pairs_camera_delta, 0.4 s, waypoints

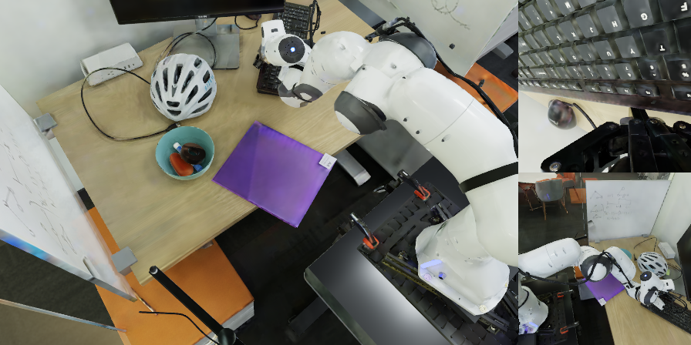R 8 -426 1296, -22 -29 93, -58 81 11, 1. Camera 987, 1 -46 -89

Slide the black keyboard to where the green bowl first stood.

position x=+26 y=+22 z=+4 rotation rx=-1.0 ry=+2.5 rz=-1.7 grip=-1
